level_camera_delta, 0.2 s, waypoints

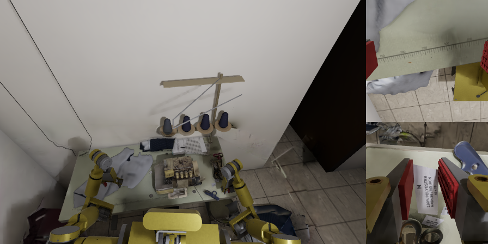R 295 1207 519, 0 100 0, -98 1 -22, 23. L -454 1129 520, -1 100 -2, 100 1 -6, 83. Camera 1294, 0 72 70, 100 0 0

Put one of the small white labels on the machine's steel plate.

R502497494499510501494 L500500500
